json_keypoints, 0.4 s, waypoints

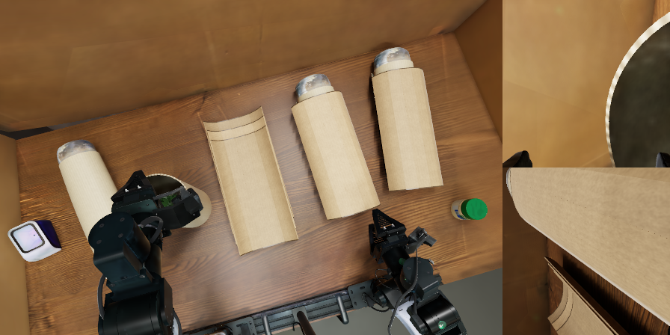R 216 -237 198, 86 1 -52, -52 -1 -86, 74. L 422 246 455, 80 1 -60, -60 -1 -80, 50. Camera 313 70 1034, 15 -4 -99, -28 -96 0
{"right": {"points": [112.9, -238.6, 260.1, 239.8, -236.4, 238.4, 191.7, -237.5, 158.2]}, "left": {"points": [326.3, 245.2, 527.4, 401.5, 245.7, 427.6, 443.2, 246.1, 483.3]}}

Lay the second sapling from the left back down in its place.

{"right": {"points": [113.0, -238.5, 260.0, 240.0, -236.3, 238.6, 191.6, -237.4, 157.9]}, "left": {"points": [359.6, 244.0, 492.9, 424.9, 244.3, 386.3, 472.1, 243.8, 438.2]}}
